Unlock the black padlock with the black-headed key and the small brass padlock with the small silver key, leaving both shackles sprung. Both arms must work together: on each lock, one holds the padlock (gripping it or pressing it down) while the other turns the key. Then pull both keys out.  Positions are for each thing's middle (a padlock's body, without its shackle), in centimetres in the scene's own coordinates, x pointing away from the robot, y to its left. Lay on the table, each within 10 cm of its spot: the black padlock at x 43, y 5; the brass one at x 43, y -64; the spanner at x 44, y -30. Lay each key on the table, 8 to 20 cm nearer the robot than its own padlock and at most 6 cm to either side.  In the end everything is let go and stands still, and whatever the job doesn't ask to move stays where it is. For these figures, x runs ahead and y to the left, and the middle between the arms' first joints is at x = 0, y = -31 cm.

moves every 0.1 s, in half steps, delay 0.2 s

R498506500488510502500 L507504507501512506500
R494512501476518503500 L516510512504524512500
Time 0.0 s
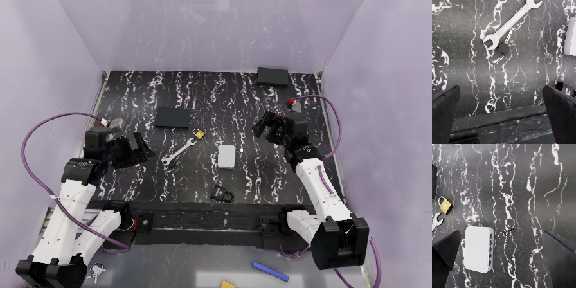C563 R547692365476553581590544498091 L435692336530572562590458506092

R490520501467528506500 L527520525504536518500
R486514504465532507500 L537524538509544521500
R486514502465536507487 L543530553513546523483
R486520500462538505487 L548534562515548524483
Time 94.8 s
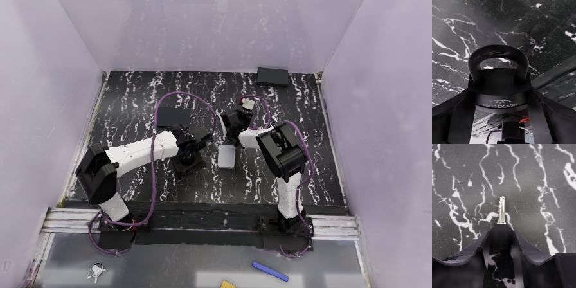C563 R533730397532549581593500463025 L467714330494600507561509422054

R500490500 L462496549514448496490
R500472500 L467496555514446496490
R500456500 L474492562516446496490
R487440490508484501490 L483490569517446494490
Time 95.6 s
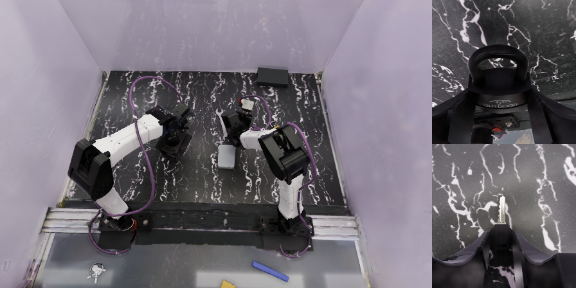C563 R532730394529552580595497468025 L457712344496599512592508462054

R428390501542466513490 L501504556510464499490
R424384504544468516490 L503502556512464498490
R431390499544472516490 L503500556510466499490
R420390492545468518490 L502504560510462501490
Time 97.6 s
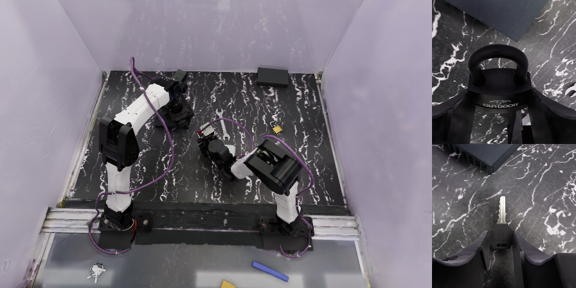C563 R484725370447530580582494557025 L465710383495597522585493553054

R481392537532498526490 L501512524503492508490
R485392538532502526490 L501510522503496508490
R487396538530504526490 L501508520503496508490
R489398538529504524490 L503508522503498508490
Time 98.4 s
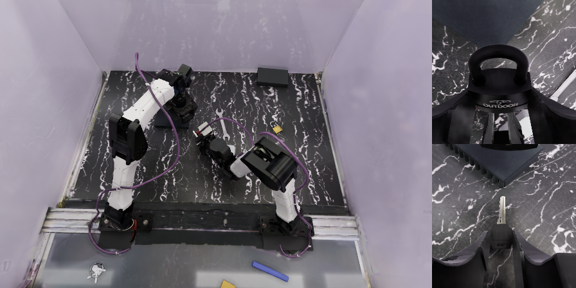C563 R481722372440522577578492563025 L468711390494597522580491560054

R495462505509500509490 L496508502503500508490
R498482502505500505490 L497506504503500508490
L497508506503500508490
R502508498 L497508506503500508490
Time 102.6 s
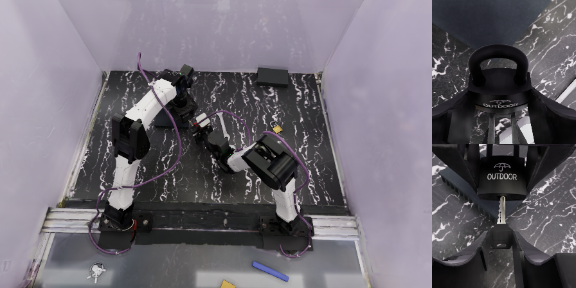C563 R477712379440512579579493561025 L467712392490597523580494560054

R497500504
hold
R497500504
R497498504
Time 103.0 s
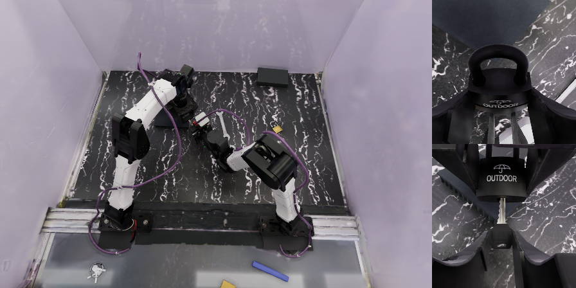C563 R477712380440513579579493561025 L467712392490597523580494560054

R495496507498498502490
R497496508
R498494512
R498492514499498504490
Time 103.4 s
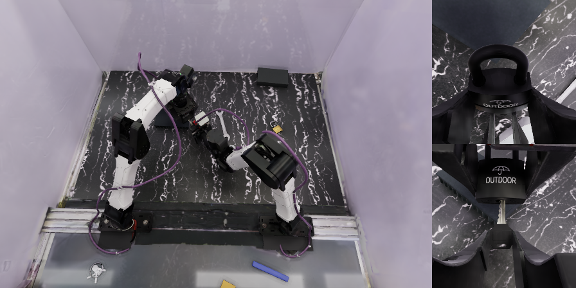C563 R476712380440513579579493561025 L467713392490597523580494560054

R497492510
R499494506 L499498496
R501494504 L499500496
R501494504 L499498496
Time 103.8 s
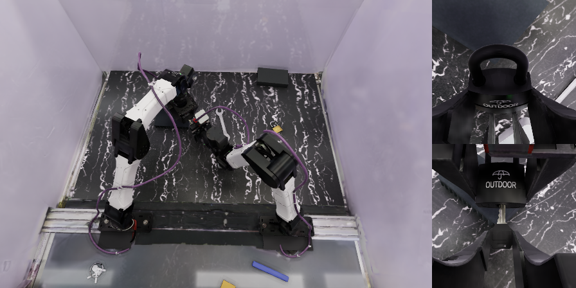C563 R476712382439514578578495562025 L467713392490597524580493560054

R501496504 L498498496
R501496504 L498500496
R501496504 L498498496
R501496504 L499498496
R500496502
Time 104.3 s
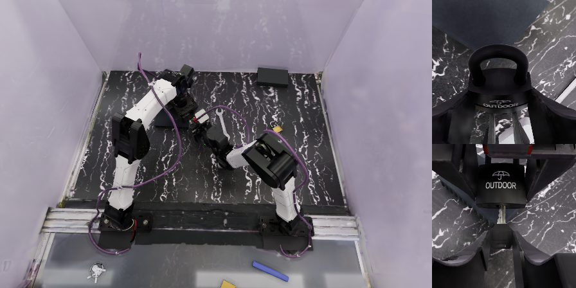C563 R476712382439514578578495562025 L467713392490597524580493560054

R502496502
R502496502
R502496502
R502496502
R502492500508502501490
R504490498515504504490
R500486502517504504490
R497482506517504504490
R492478513512504500490
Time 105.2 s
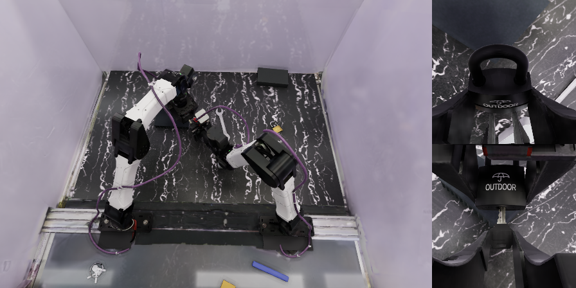C563 R475711382438512578578495562025 L467712392490597523579493560054

R486476518510504501490
R483472524510504499490
R483472524508504499490
R486474520508504499490 L501504496
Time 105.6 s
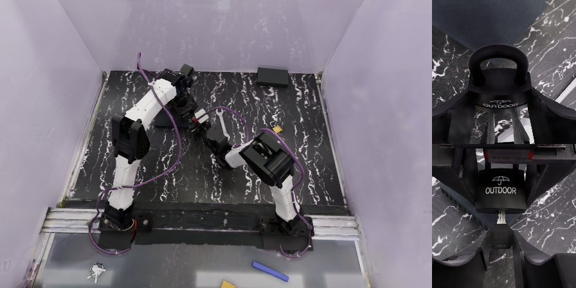C563 R474711384438509578578495562025 L467712393489596525579493561054

R492478513506502499490 L501504496
R492478515506502499490 L501504496
R490476517506502499490 L503504494
R488474520506502501490 L503504494
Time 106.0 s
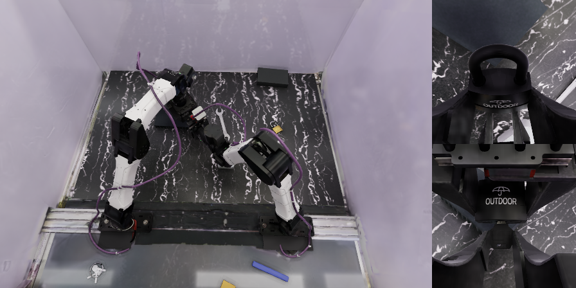C563 R472709386439509578578494562025 L466712393489596525579493561054

R488474520508504501490 L505504491
R494476517508504501490 L507504491
R496476515508504501490 L509504489
R498476512508504501490 L509504489
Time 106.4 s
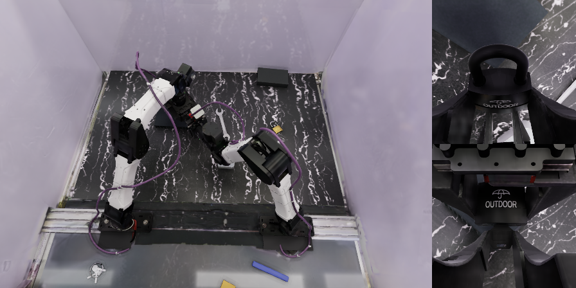C563 R471709387439510578578494562025 L466712394489596525579493561054

R498476512508504501490 L511504489
R498476512508504501490 L509504489
R498476512508504501490 L509504489
R497476510508502501490 L509504489
R497476510508502503490 L508504487
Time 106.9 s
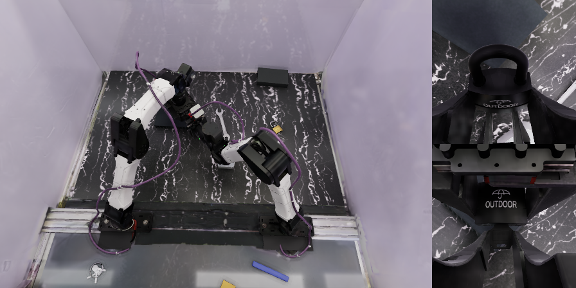C563 R471709387439510578578494562025 L465712394489596526579493561054

R497476510508502503490 L508504487
R497476508508502503490 L508504487
R497476508506502503490 L508504487
R497476508506502503490 L508504485
R497476508506502503490 L508504487
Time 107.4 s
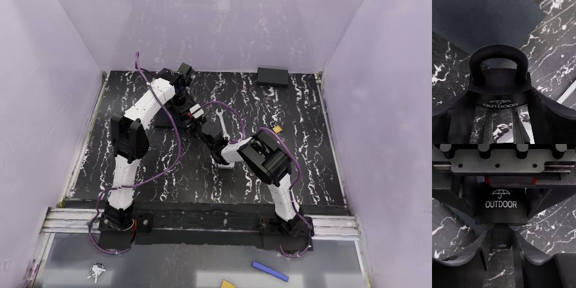C563 R471709388439510579578493562025 L465712394489596526579492561054

R497476508506502503490 L508504485496502499490
R499478506503500508490 L508504485496502499490
R501480504499496510490 L508504485496502499490
R500478502496494515490 L508498487
R502478500494492519490 L506496487
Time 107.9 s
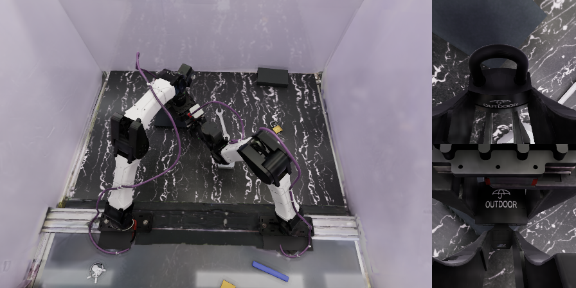C563 R471710388439511578578493562025 L466713394489596526579493561054

R504480498492490519490 L506496487
R505482495490490519490 L508496487
R505482493487488524490 L508496487496502497490
R505482493482486529490 L508496485496502497490
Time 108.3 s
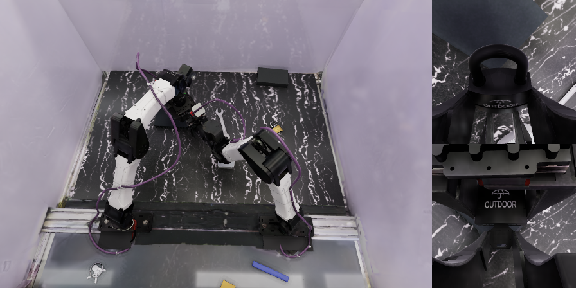C563 R471710388436512576577499564025 L465713394488596526579493561054

R505482495478482533490 L508496485496502497490
R503482496475480538490 L508496485496502497490
R504480498473478542490 L508496487
R500480500473478542490 L506496487
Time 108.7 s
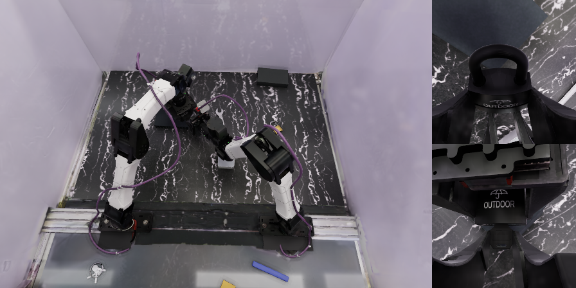C563 R471710388431512571572513568025 L466713394489596526579493561054

R498480500482484535490 L504494487
R496478501491490523490 L503494490
R496476501500496516490 L503492492
R496474502504500512490 L503490494
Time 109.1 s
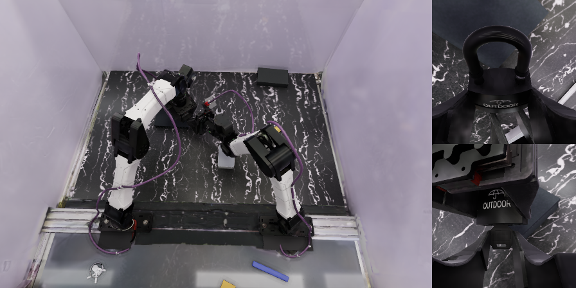C563 R472711388423511563562533571025 L466713393489596525579493561054

R497474504505500509490 L503490496
R497474506507502509490 L506490497
R497474506507502507490 L506490497
R499474506509502507490 L506490497
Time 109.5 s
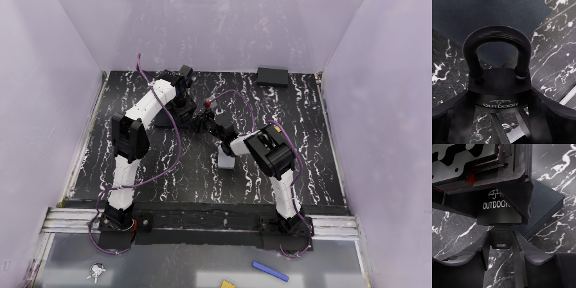C563 R472711387422511561561537571025 L466714393489596524579494561054

R499474506509502507490 L506490497
R499474506509502507490 L506490497
R499474506509502507490 L506490497
R499474506509502507490 L506490497
R499474506509502507490 L506490497
R499476506510504503490 L506490497
R499478504512506496490 L506490497
R500482502515510490490 L506490497
R500484500516512486490 L506490497
R502486500518514480490 L506490497
R506488501517518476490 L506490497
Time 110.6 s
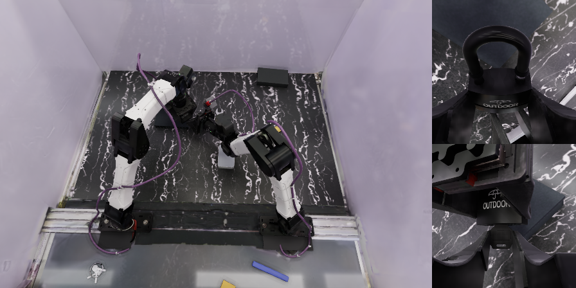C563 R472711387422511562561536571025 L466714393488596524579494561054

R508488501522522469490 L508490497
R506488499527526462490 L507490495
R508488501533530457490 L507490495
R510488501534530455490 L507490495
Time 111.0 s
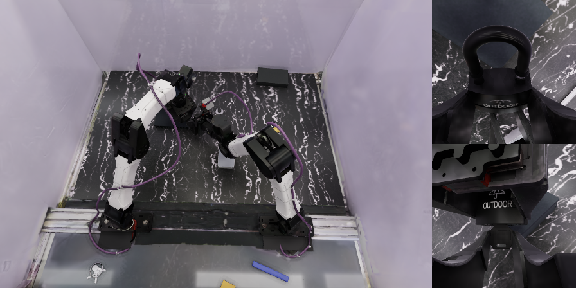C563 R471711387426513566567525570025 L465714393488596525579494561054

R508490503525526462490 L509490495
R508494503516520470490 L510488497
R504494503507514477490 L510488497
R500498502500510482490 L512488496499502494490
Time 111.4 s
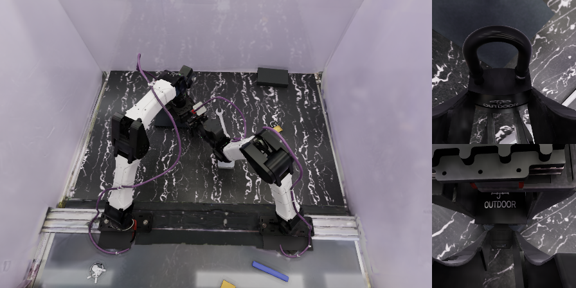C563 R470711387436516575576503565025 L465714393487596524579495561054

R505502495498508484490 L512488496499502494490
R511506489496506488490 L513488494499502492490
R519510477497506490490 L515488492497502492490
R526516470497504492490 L513488492497502492490
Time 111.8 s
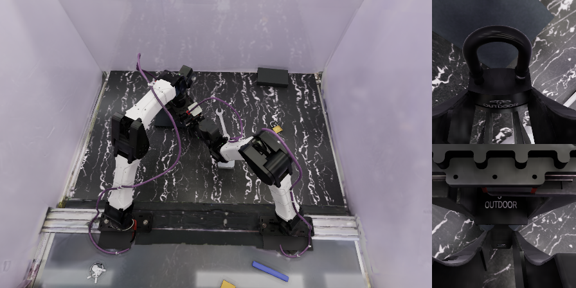C563 R470712387439518577578497562025 L465714393486596525579495561054

R531522462497504492490 L513488492497502492490
R535526457497504492490 L512488496499502494490
R534532453497502494490 L504488501
R534536451497500492490 L497488506
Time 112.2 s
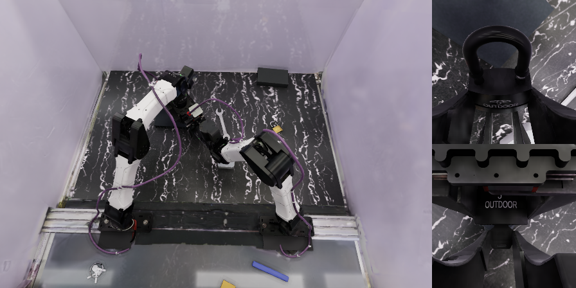C563 R472712386441519578579496561025 L467714392488596524580495560054

R529536458495500493490 L491486511
R529540458493500491490 L488488518508496501490
R529546458493500489490 L485486522510496503490
R531550456490500487490 L483488524511496505490
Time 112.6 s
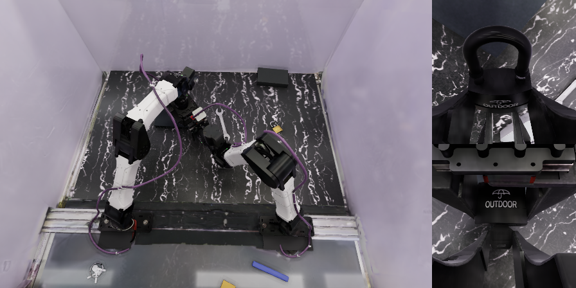C563 R474711383440516579579496561025 L469714389492598520580494559054

R529550458490500487490 L481488527511496507490
R529554458488500485490 L481488527513496506490
R530562454486500484490 L483494526511496507490
R534570451486500482490 L483498526511496507490
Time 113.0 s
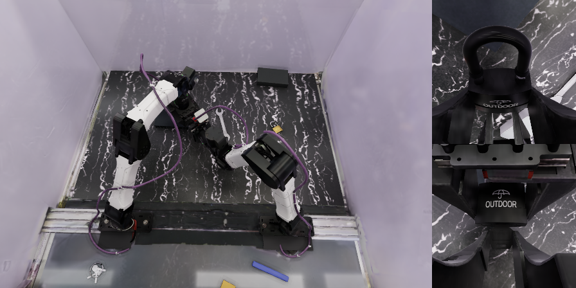C563 R475710382440512579580497560025 L470713388493598519581494559054

R535572447483500480490 L481498525511496507490
R534572451483500480490 L479500525511496507490
R532572453483500478490 L477498525511496507490
R529568460483500480490 L479500525509496505490
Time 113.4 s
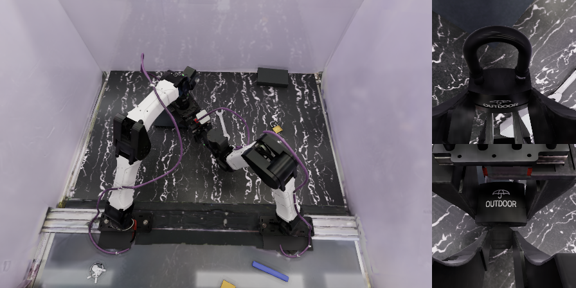C563 R476710381440510580580497560025 L471713388493598519581494559054

R523560463484500482490 L490500513504498503490
R522552465486500484490
R516542466488498487490 L521502493499502494490
R511530472491496489490 L533502488497504490490
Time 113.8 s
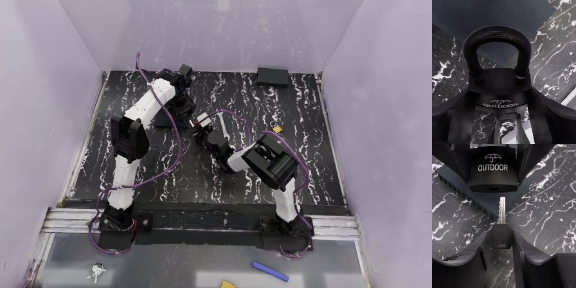C563 R478714379442515580580496559025 L464712392487596524579496561054

R504508483495496495490 L531502488497504490490
R495490491 L529502488497502490490
R491486493 L523502491497502492490
R491492495 L513502494499500494490
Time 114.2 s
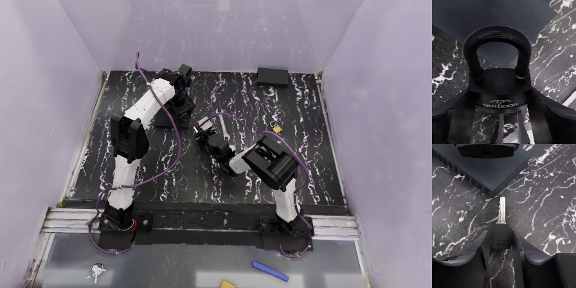C563 R482720376444523579581494559025 L465712392487596524579496561054

R493502495
R496502497
R496502499 L496500499
R496502499 L494500499
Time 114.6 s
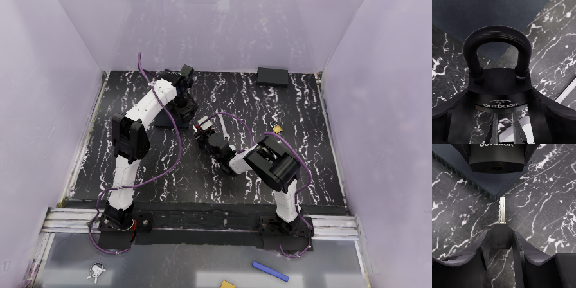C563 R481718376443522579580494559025 L468713392491597523580493559054

R498502498 L496498499
L496498499
hold
hold
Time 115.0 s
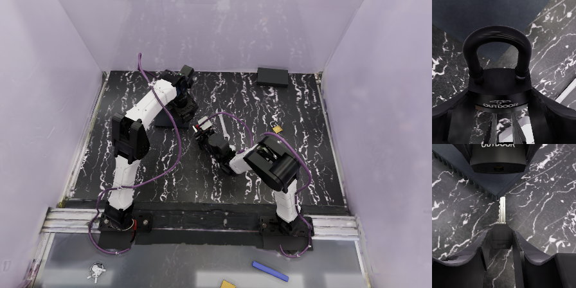C563 R481718376443522579580494560025 L468713391491597523580493560054

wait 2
R493502491500492498490 L490496499496500501490
R486502484498484496490 L482488500496498499490
R464502472495474493490 L465472496492496497490
R447500467493466491490 L451458494489494493490
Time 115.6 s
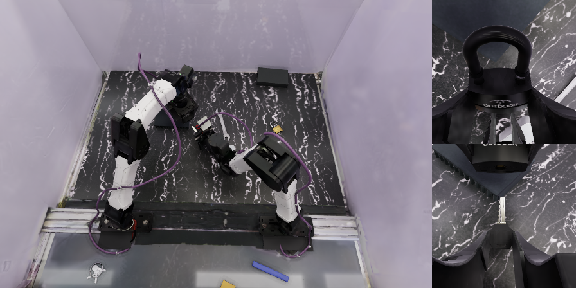C563 R480718375441522578579494561025 L467712391491597523580493560054

R425496465493462489490 L434438490489494491490
R405482470495460491490 L425430482489496491490
R409476480497466492490 L436432474491498493490
R409490480495468491490 L436434470491500493490
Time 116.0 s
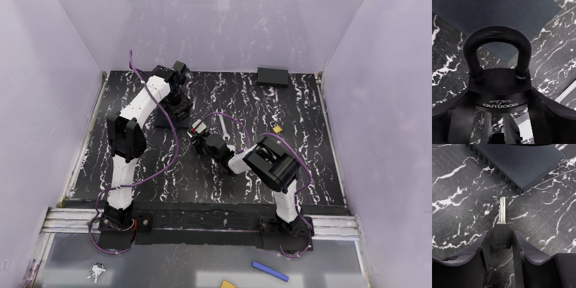C563 R474720370432528568569493572025 L461709391492598519577494564055

R415510481490472487490 L435438468489502491490
R411524481488472485490 L429444467487502492490
R407528480488472483490 L417456470487500492490
R407528480488470483490 L412468471487500492490
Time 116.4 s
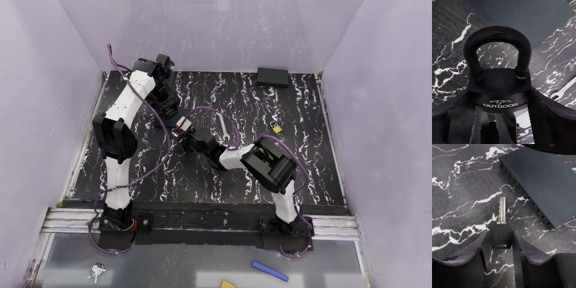C563 R460715368422528556557492582025 L451700388494599515574494566055

R409526484490472483490 L414476471487502490490
R409526484490472485490 L416504477483502490490
R411530483490472483490 L421532480480502488490
R413532483490472483490 L427552485478504489490
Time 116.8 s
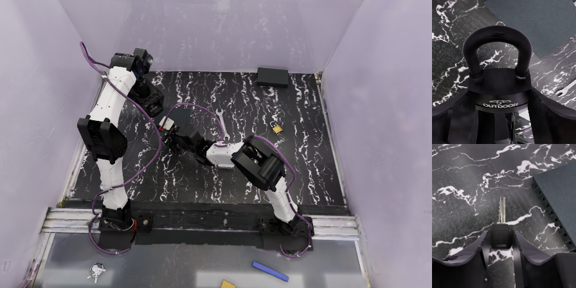C563 R445715366416533544544493589025 L436694386497599513571493570055

R413534483490470483490 L437568496480504488490
R413536481488468483490 L443572511486504488490
R417540483488468483490 L450582519488504487490
R423546480488466481490 L454600522484504488490
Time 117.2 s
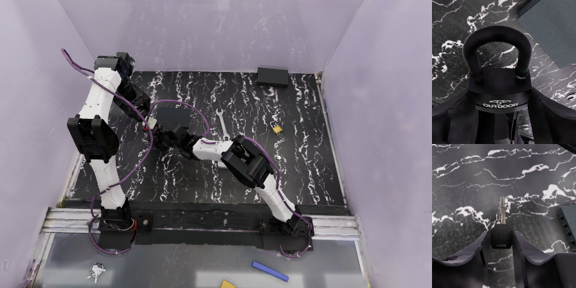C563 R430716365413537532532493595025 L424698384500600505569496572055

R433552479487464479490 L456616522482502488490
R439554478487464479490 L461624523480502488490
R459556477487468479490 L464622519480502486490
R479558477488474481490 L468610516482502486490
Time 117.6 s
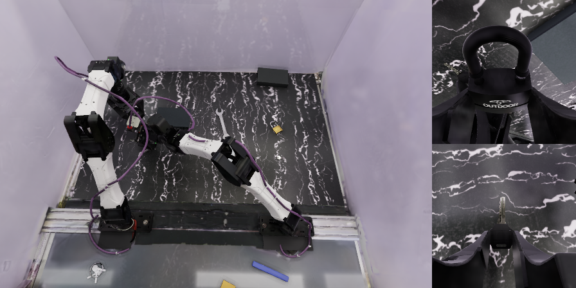C563 R416718364410540518517494598025 L416707387502600503568496573055

R495556476488480481490 L473596512484502486490
R497548480490482485490 L481584509486502488490
R498534484493488489490 L490562503489502489490
R502530488493492491490 L494556501489502489490
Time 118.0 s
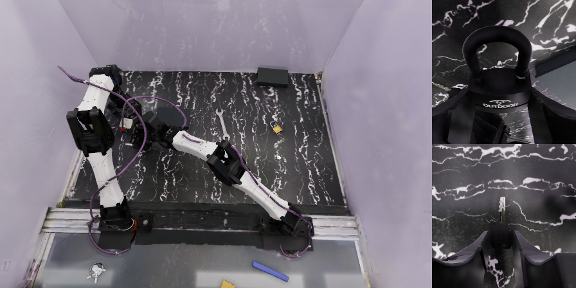C563 R411723363411545506505496600025 L410719389505600498567498575055

R507530489493494493490 L496554499489502489490
R503528492495496495490 L494558497486500488490
R501528494496496497490 L494560497484500488490
R501530496496498497490 L495554495487500490490
